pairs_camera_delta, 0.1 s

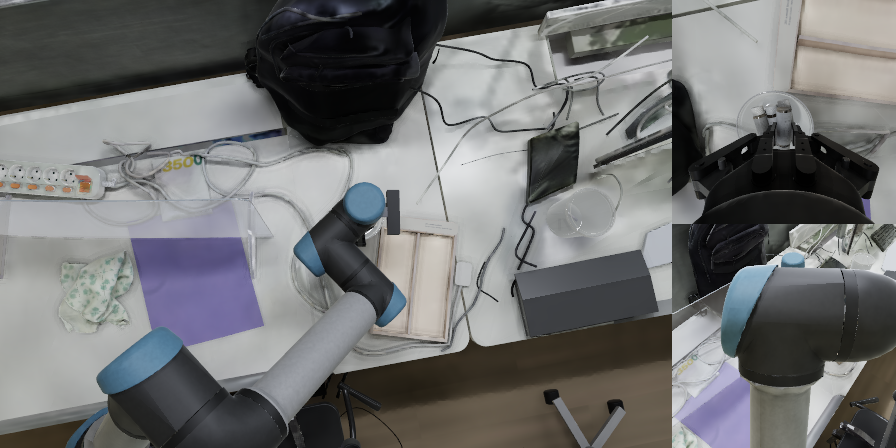R 51 -7 1304, 0 11 99, 1 99 -11, 21. Camera 1370, 0 -10 -99

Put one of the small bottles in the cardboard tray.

position x=+0 y=-1 z=-2 rotation rx=+0.1 ry=+0.0 rz=+0.1 grip=-21
